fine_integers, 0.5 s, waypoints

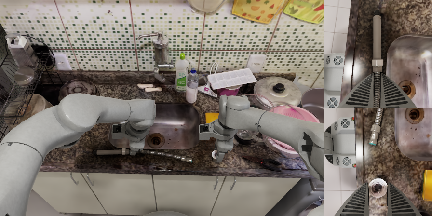R 511 -219 45, 1 0 -100, 100 -1 1, 44. L 536 147 20, 8 21 -97, 99 5 9, 14. Camera -15 -29 1030, 62 4 -79, 3 -100 -3
51128,-21867,4535,22331,22015,76,4420,53601,14740,1989,-20818,-22104,-3253,1403

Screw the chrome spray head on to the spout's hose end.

49986,-23718,13093,21821,22622,521,0,54746,15832,5341,-21217,-22230,-3171,0
